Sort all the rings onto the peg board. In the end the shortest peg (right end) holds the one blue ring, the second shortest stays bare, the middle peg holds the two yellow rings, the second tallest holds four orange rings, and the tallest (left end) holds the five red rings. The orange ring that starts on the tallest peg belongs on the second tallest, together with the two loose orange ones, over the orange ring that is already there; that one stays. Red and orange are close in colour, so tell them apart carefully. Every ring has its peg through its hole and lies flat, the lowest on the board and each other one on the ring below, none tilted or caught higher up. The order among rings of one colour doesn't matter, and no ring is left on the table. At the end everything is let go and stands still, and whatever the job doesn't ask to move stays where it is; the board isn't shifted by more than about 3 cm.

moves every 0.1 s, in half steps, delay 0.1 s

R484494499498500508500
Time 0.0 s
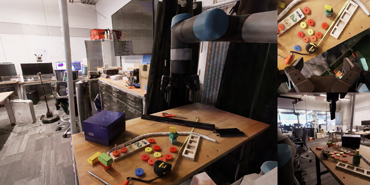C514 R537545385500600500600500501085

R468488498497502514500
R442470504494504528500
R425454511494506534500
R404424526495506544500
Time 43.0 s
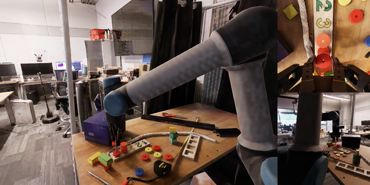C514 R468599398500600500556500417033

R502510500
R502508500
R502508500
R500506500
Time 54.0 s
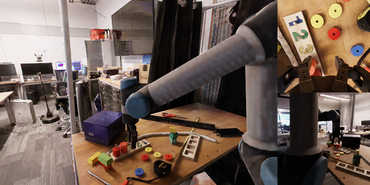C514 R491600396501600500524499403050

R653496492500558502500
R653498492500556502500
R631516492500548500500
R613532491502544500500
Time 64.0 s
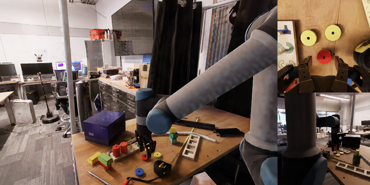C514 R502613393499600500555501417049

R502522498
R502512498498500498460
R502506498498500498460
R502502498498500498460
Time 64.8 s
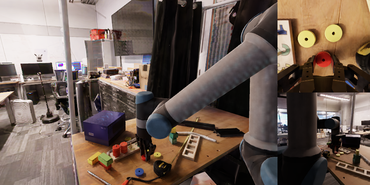C514 R502615393500600500555500417033

hold
hold
hold
hold
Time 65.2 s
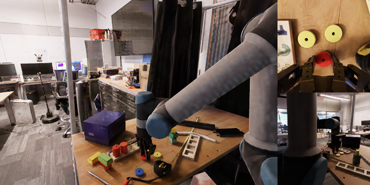C514 R503615393500600500555500417033

R498482498
R498460498
R486418501
R474390504
R437386508
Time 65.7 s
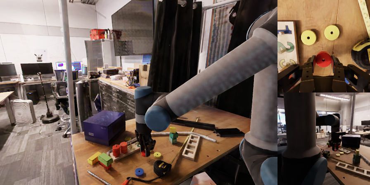C514 R501604393501600500555499417033

R413402511
R383442515
R375472516
R383498513500498502490
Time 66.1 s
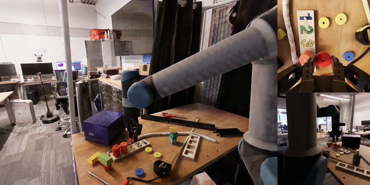C514 R483592396501600500555500417033

R399502512
R433510508
R456514505
R482518501
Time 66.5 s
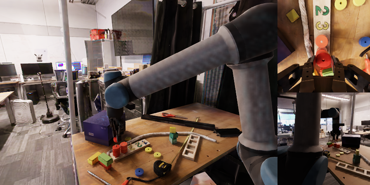C514 R469593398500600500556500417033

R490516499
R496516500
R498514498
R498510498
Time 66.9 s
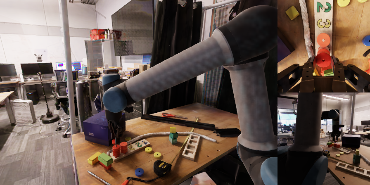C514 R468596398500600500556500417033

R498504498
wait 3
R500506500
R502512500
R502514500
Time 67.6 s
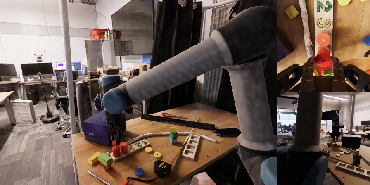C514 R468597398500600500556500417033

R500512500
R500510500
R500508500
R502508498
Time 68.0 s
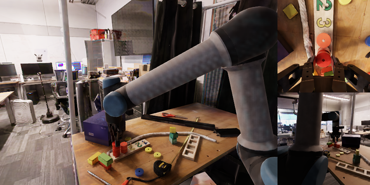C514 R468599398500600500556500417033

R502506500
R502504500
R500502500
hold
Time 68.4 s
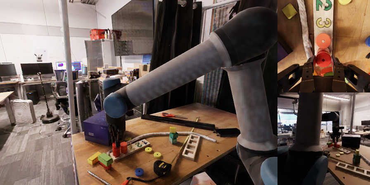C514 R468600398500600500556500417033

hold
R500508500
R500514500
R500514500500498500517
R500506500500498500517
R502504500500500500517
R502502500500500498511
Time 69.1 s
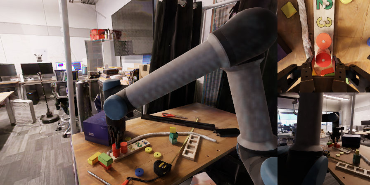C514 R468602398500600500556500417049

hold
hold
hold
hold
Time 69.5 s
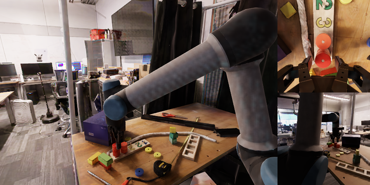C514 R468602398500600500557500418050

R514480503500524500500
R528462506500546500500
R563460516500572500500
R589474524500578502500
R610488529500588502500
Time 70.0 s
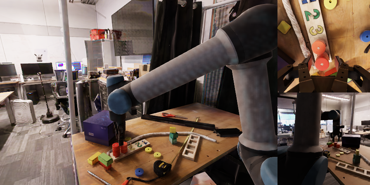C514 R475597399501600500529500404050

R611492527500590502500
R609500527500592500500
R607508527500590500500
R593532524500584500500
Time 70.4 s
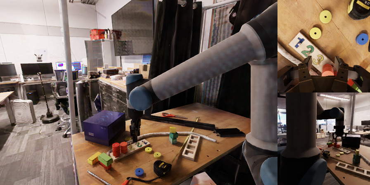C514 R497597405501600500466500406050

R579552519500576500500
R545556511500552502500
R522550505500530502500
R504528502500510500500
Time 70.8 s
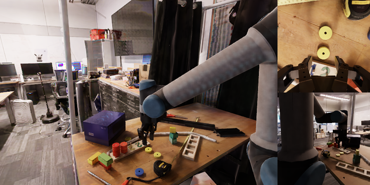C514 R507607407500600500435500424050

R502512500
hold
hold
hold
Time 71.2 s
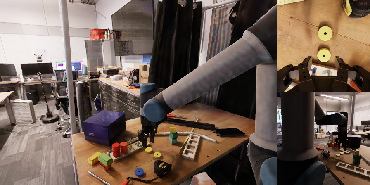C514 R507608407500600499434500425050

R500512500
R500526498
R500538498
R500538498
R500528498
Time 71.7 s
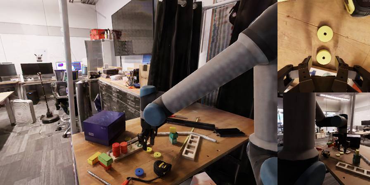C514 R507614407500600500434500425050

R500520498
R500508498500500500460
R500502500500500500460
R500498500500500500460
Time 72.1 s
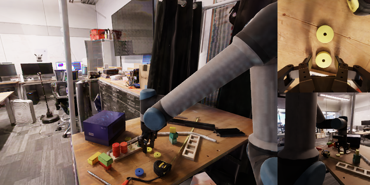C514 R507616407500600500434500425034

R500498500500500500466
R500498500500500500467
R500498500500500500467
R500476500500500500467
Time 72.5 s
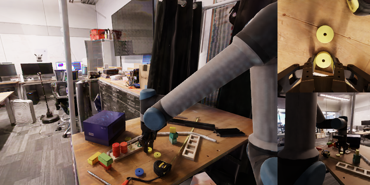C514 R507616407500600499434500425033

R498452500
R490430501502492502490
R484426501502484502490
R476432502500460502490
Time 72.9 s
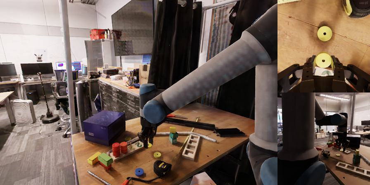C514 R506606407500600500437500422033

R470440502500442500490
R458456503500422500490
R450464505502416500490
R443480506500410500490
